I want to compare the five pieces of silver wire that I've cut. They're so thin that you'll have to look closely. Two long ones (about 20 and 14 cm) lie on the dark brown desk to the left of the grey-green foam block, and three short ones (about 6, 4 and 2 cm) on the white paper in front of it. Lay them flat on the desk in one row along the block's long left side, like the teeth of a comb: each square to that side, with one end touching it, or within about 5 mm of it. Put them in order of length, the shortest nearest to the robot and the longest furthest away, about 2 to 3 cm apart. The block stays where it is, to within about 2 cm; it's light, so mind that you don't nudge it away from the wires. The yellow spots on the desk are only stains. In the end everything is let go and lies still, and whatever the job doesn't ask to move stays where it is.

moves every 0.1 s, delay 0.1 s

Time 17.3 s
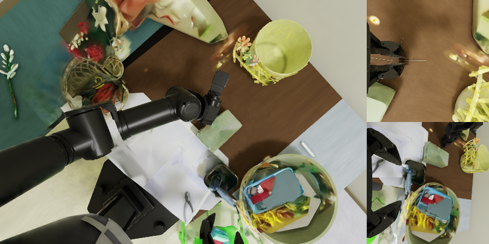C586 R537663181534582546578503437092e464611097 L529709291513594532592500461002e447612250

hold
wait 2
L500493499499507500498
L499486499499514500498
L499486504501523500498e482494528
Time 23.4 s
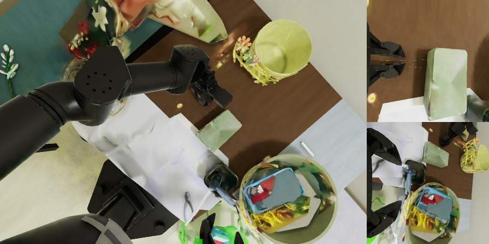C586 R537663181534582546578503437092e464611097 L528709286523594475427500431010e451594271

L481484475499485498500
L478484468498475498500
L474488459497473498500
L474490460497473497500
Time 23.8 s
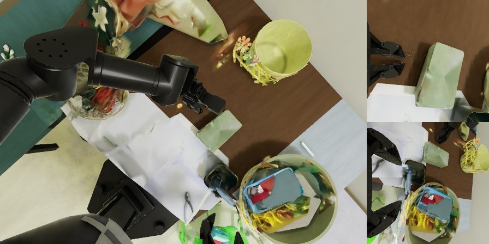C586 R537663181534582546578503437092e464611097 L520704276532593484453501412010e432593280

L474493461497472497500
L475494462498471497500e456530481
L475496462498471498500e458534472
L475497462498471497500
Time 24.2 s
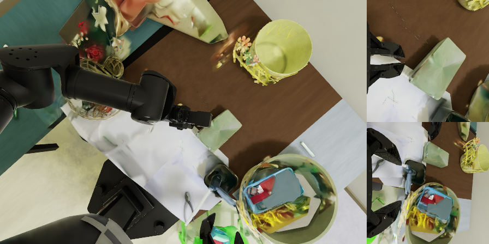C586 R537663181534582546578503437092e464611097 L510701261540592499494501400010e415602275

L476498464499470497500
L476499461498471497500
L477501461498471497500
L477502463498470498500
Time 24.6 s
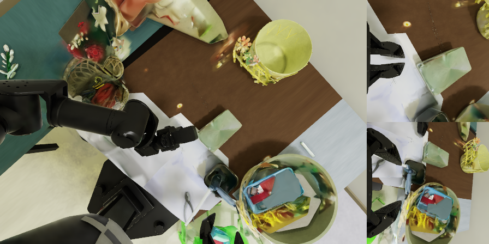C586 R537663181534582546578503437092e464611097 L501701249541589518537502407010e401613259

L478504463498471498500
L480504465499471498500
L485507471500475499500e490514444
L491510476499480499500e497511450
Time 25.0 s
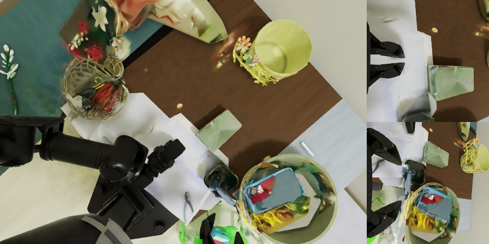C586 R537663181534582546578503437092e464611097 L493702238533588534571501429010e394620241

L495508488499489500500
L497503495
hold
hold
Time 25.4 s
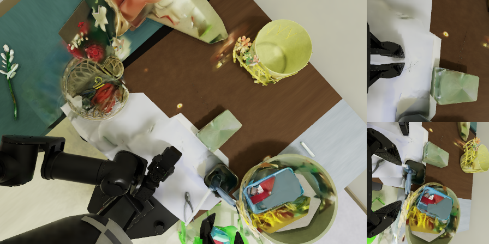C586 R537663181534582546578503437092e464611097 L492704235530588536577500436010e394622232

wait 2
L502503503
L504506505
L505507506
L506505505
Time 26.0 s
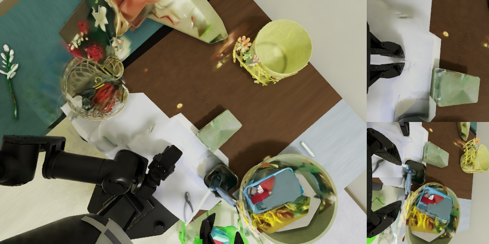C586 R537663181534582546578503437092e464611097 L493706236530588536577500436010e395622232

L504506503
L502507501
L501506500
L501505500
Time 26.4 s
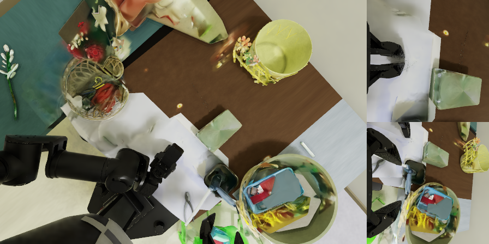C586 R537663181534582546578503437092e464611097 L493708237529588536577501436010e396622232

L502502499
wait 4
L501501500
hold
L500501500500501500489
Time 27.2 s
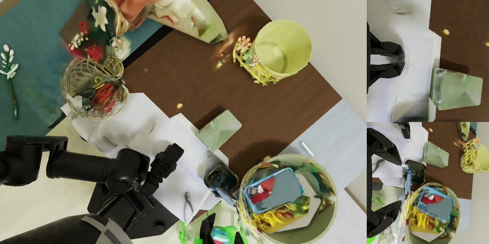C586 R537663181534582546578503437092e464611097 L494709237530588536577500436010e396622232

L499501500500501500489
L499501500500501500494
hold
hold
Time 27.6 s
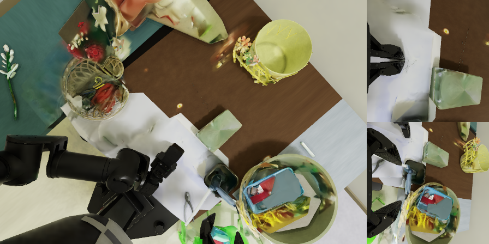C586 R537663181534582546578503437092e464611097 L494709237530588536577500436001e396622234

hold
L500494507500505500500
L501487513500509500500
L507486521501519499499
L513488523501527499499
L513491526502529500499
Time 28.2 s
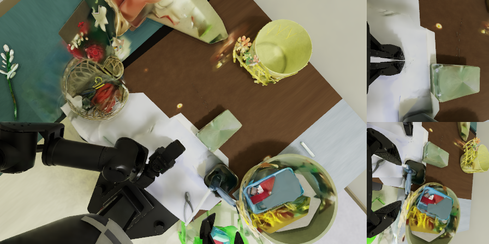C586 R537663181534582546578503437092e464611097 L496706241538589526557499418001e396618245

L516492524501530499499
L516495523501530499499
L515497525502530500499
L515498523502530500499
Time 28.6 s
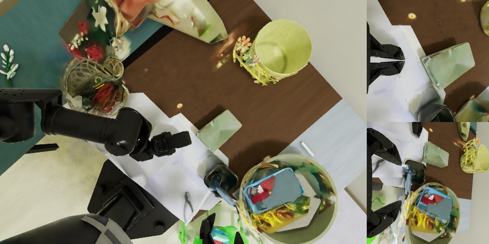C586 R537663181534582546578503437092e464611097 L502704248546588506516498401001e401611263

L516498523502530500499e520481530
L515500522502530500499e522481526
L516501520502529500499
L515502519502529500499
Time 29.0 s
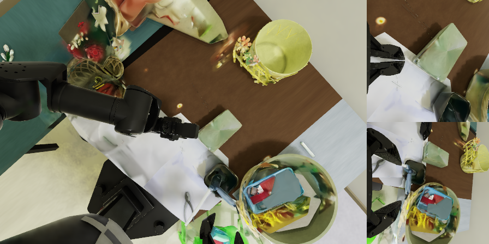C586 R537663181534582546578503437092e464611097 L509704255546588486473499404001e410604274

L515502518501530500499
L515504517501530500499
L516505515502530500499
L515507510502525500499
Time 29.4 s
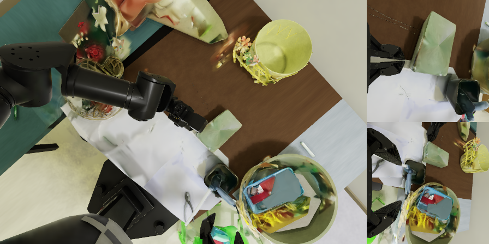C586 R537663181534582546578503437092e464611097 L515705260536588468434500425001e421598279

L515507507501519500499
L509505502501510501499
L504502502
hold
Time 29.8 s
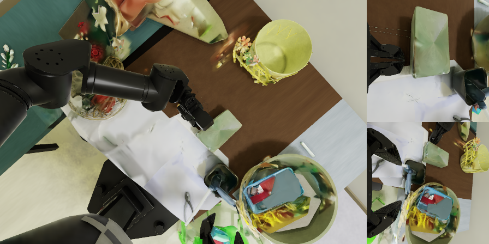C586 R537663181534582546578503437092e464611097 L519707262530588464422500437001e430598278

hold
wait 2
L502501498499499500499
L503504496499497500499
L503504495500497500499
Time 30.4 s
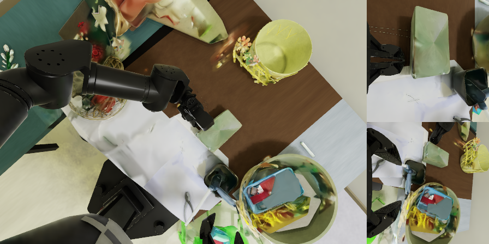C586 R537663181534582546578503437092e464611097 L519708262530588464423500436001e431598278

L501503496
L501500497
hold
hold
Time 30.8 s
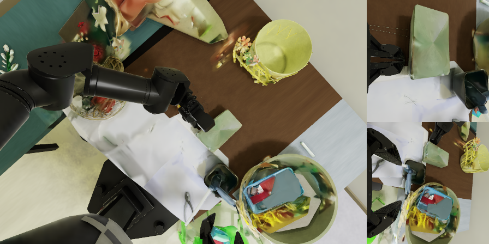C586 R537663181534582546578503437092e464611097 L519708261530588465424500435001e431599277

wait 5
L500500500500500500514
L500500500500500500510
L500500500500500500508
hold
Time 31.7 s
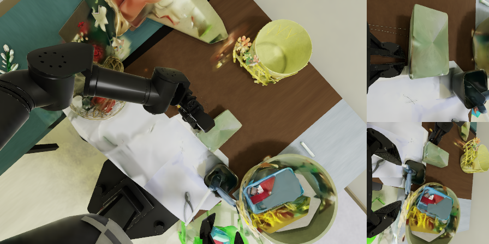C586 R537663181534582546578503437092e464611097 L519708261530588465424500435010e431599277

hold
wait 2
L494493500
L488486500
L476483491
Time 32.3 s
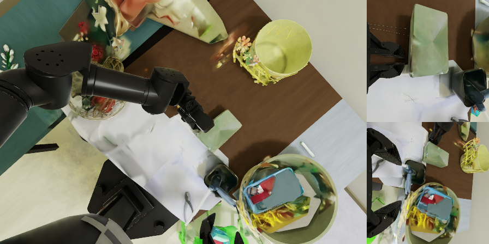C586 R537663181534582546578503437092e464611097 L517706261530589464424500435010e427597279

L467483481
L461489468
L460494463
L466500461
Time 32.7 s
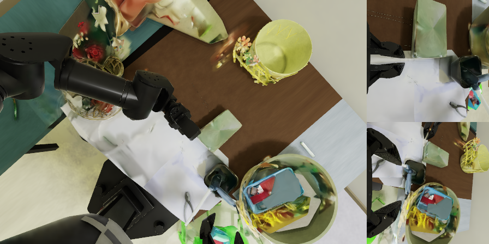C586 R537663181534582546578503437092e464611097 L504701251531589465424501435010e415595282

L472504465e478506494
L484507473e488509492
L493509480499500500500
L500505490
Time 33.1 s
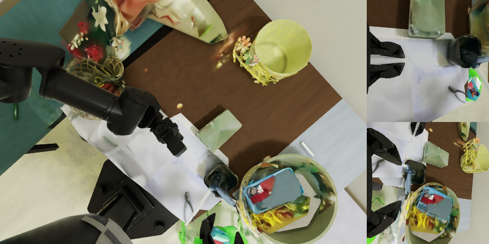C586 R537663181534582546578503437092e464611097 L496703240530588465424500435010e409596281

L500502496
hold
hold
L502505497
L503507495
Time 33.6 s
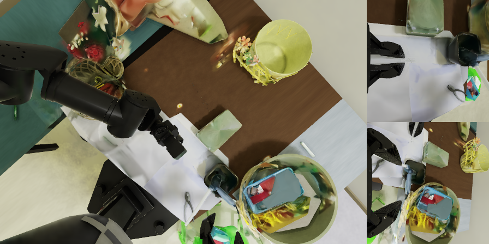C586 R537663181534582546578503437092e464611097 L496704239531588465424500435010e409598280

L502507492
L502506494
L501507496
L501508498
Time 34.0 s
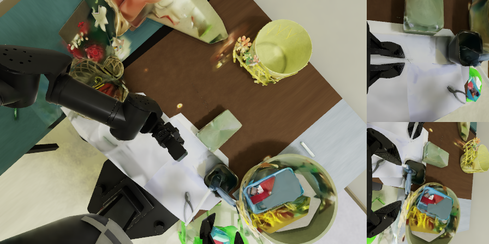C586 R537663181534582546578503437092e464611097 L497707237531588464424500435010e411599278

L500508499
L500506499
L500503499
hold
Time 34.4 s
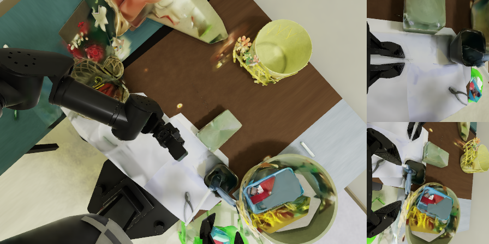C586 R537663181534582546578503437092e464611097 L497709237531588464424500435010e411600278

hold
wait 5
L499501499500500500489
L499501499500500500489
L498501499499501500494
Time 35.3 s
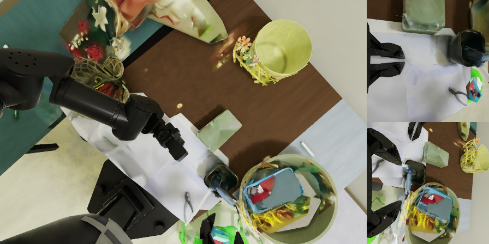C586 R537663181534582546578503437092e464611097 L498709237531588464424501435001e412600278

L498501499
L498501501
L498501501
L497494512
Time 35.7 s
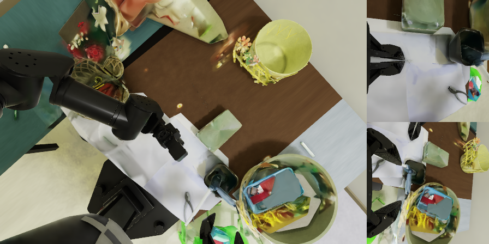C586 R537663181534582546578503437092e464611097 L498709236531588463423500436001e411600278

L495488522
L508485542
L521485553
L534491561
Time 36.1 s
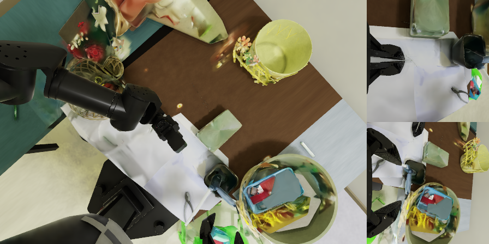C586 R537663181534582546578503437092e464611097 L498705249529588462423499436001e413597280

L539496559501500499499
L544500546
L545503539
L537504519e536510485
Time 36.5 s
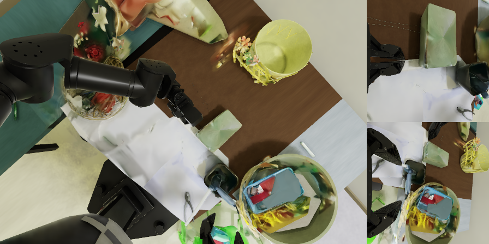C586 R537663181534582546578503437092e464611097 L513706268529588463423499437001e424597279

L530504505e528509485
L517502497
L507499498
L502497502
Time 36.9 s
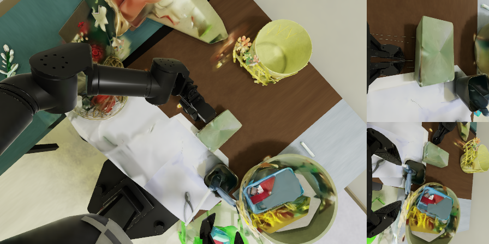C586 R537663181534582546578503437092e464611097 L520708268530588463423499436001e432600276

L502497502
L502497502
L502497503
L502498502
L502498501
hold
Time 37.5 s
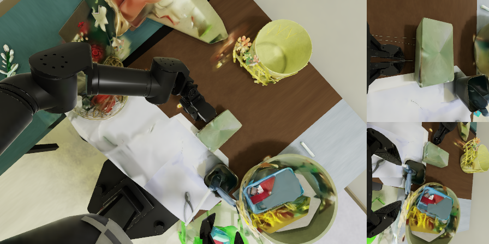C586 R537663181534582546578503437092e464611097 L521707269530588463423500436001e433600276

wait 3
L501502498
L503504496
L504505494501499500499
L502503495
L499502496
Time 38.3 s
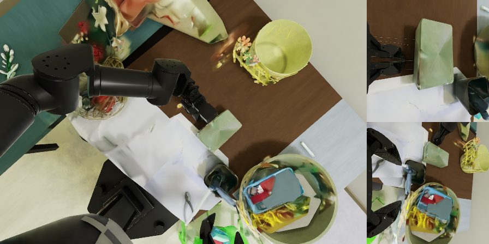C586 R537663181534582546578503437092e464611097 L522708268531588464423500436001e433600275

L499502498
L499502499
L499502499
L499502499
L499502499
L499502499
hold
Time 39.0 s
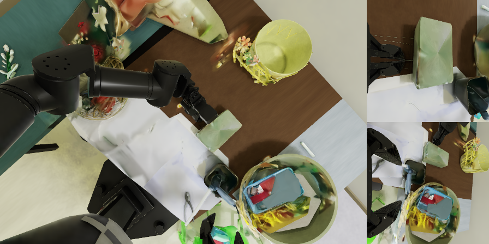C586 R537663181534582546578503437092e464611097 L522708268530588464423500436001e433600275

hold
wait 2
L500500500500500500514
L500500500500500500514
L500500500500500500512
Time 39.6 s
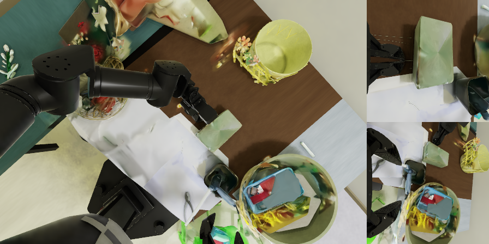C586 R537663181534582546578503437092e464611097 L522708268530588464423500436009e433600275

L500500500500500500505
hold
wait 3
L493493498500502500500
L485487496
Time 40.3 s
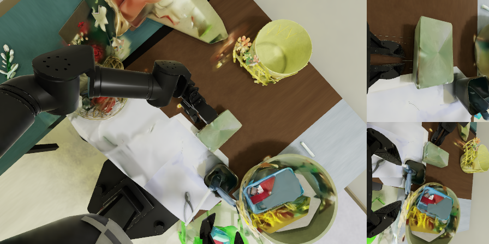C586 R537663181534582546578503437092e464611097 L521708267530588464423500436014e431599276

L472484486500511500500
L464484475499519500500
L461488465500524500500
L463491463500526500500
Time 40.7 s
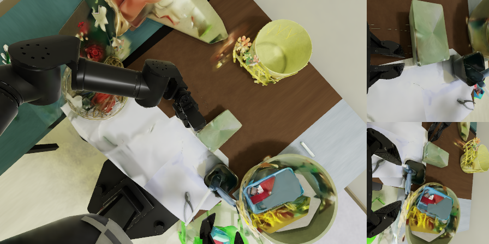C586 R537663181534582546578503437092e464611097 L508702258522588458410501456014e424596280

L470497461500525501500
L478501466500523500500
L492505474500517500500
L502508483500511500500e514510490
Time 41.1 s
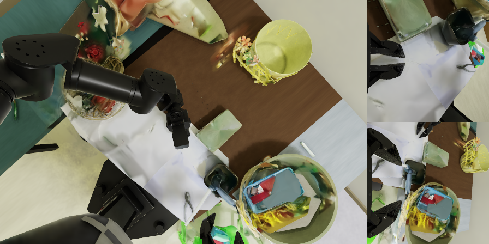C586 R537663181534582546578503437092e464611097 L499703244507588453401500486014e423596281

L505505494500505500500e509508493
L502502498
hold
hold
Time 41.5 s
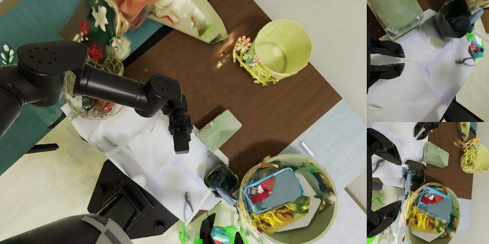C586 R537663181534582546578503437092e464611097 L500704242505588453400500491014e426598279

hold
L500502496
L500505493500499500500
L500507493
L499506494500499501500
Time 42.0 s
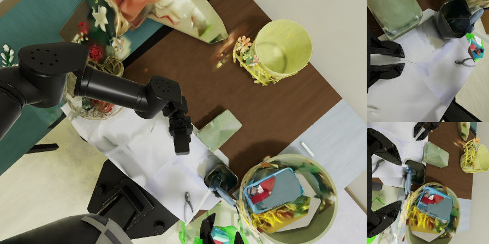C586 R537663181534582546578503437092e464611097 L500705240505588453401500490014e426599278

L499507497
L499508499
L499507500
L499506500
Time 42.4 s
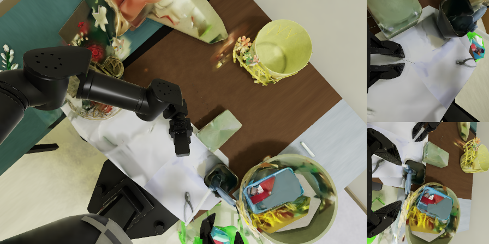C586 R537663181534582546578503437092e464611097 L500708240505588453401499489014e427600277

L500504500
L500502500
hold
hold
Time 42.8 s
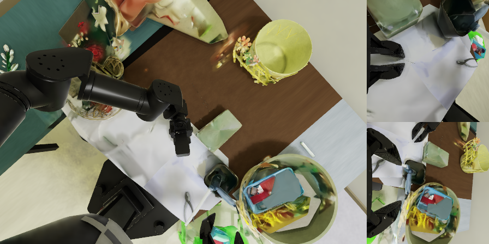C586 R537663181534582546578503437092e464611097 L500709240505588453401499489014e427600276

hold
L500501501
L500502500
L500502500500500500486
L499501500500500500486
L498501501501500500491
L498501501
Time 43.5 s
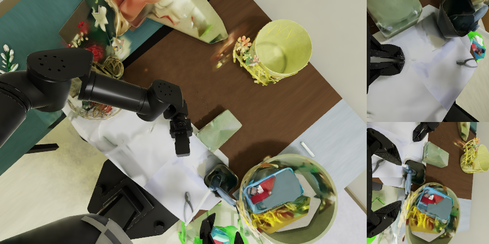C586 R537663181534582546578503437092e464611097 L501709239505588453401500489001e427600276

L498501501
L498501501
L496495509500499500499
L494488517500498500499
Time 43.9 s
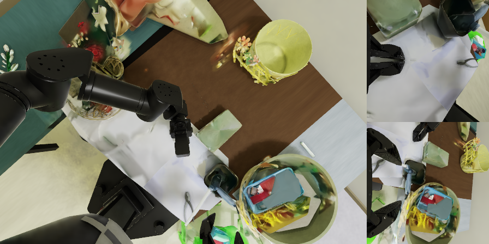C586 R537663181534582546578503437092e464611097 L499709240505588453401500489001e426599277

L504485533500489500499
L515484544500481499499
L524490550501476499499
L528494550500474499499
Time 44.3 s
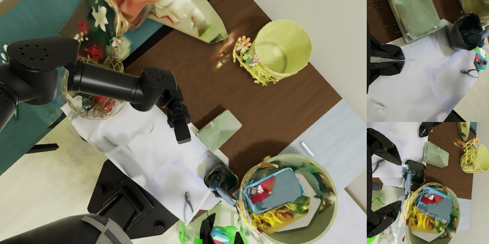C586 R537663181534582546578503437092e464611097 L503704256515588456406499466001e423597280

L533498545500474499499
L536501543500473499499
L537503532500475499499
L535504525500478499499
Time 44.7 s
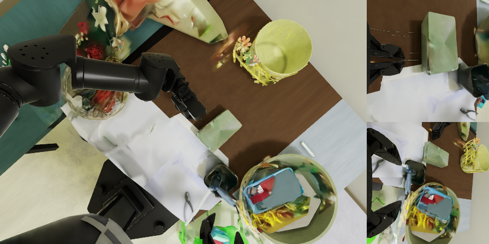C586 R537663181534582546578503437092e464611097 L515705274531589465425500434001e426599278

L529504507499486499499e517511486
L523504498499492499499e515510486
L513502494499497499499
L507499498
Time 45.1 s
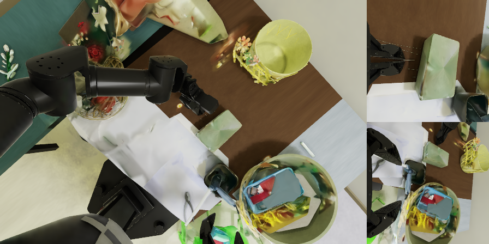C586 R537663181534582546578503437092e464611097 L523707275536588469435500424001e431601274

L503498501
L503498500
L503498500
L503498500
L503498499
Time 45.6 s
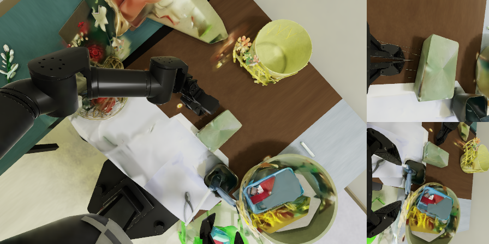C586 R537663181534582546578503437092e464611097 L523707275536588469435500424001e432602274

L502498499
L502499500
hold
hold
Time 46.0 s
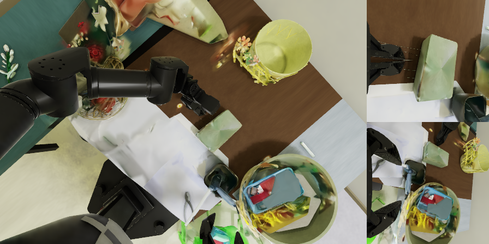C586 R537663181534582546578503437092e464611097 L524707275536588469435500424001e432602274

hold
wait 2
L500500500500504500499
L499500499500509500499
L499501500500511501499
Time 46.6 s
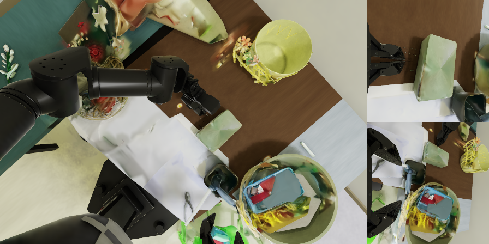C586 R537663181534582546578503437092e464611097 L524707275535588467430500428001e434601274

L499501501500511501499
L499501501501511501499
L498502501501511501499
L500503499500506500499
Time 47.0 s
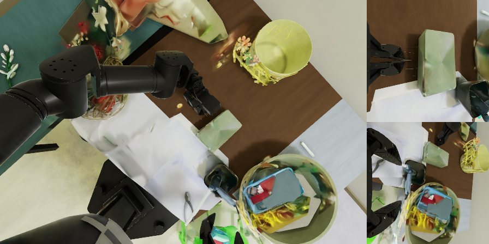C586 R537663181534582546578503437092e464611097 L524707275528588462419500441001e439600272

L502505498
L501506496
L500504496
L499502499
